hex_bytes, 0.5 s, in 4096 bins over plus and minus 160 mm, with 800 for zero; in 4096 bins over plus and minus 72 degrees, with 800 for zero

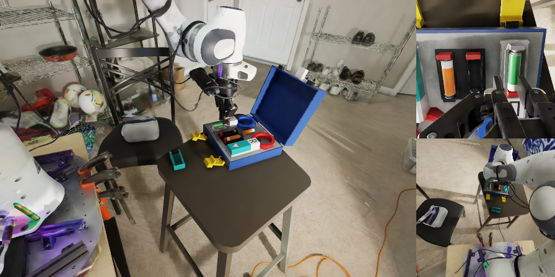R 68 423 625, 2 100 -1, -38 2 92, 22. Camera 441, 2 64 77, 100 -3 0

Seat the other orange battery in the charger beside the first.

60B65880E800800800BE0
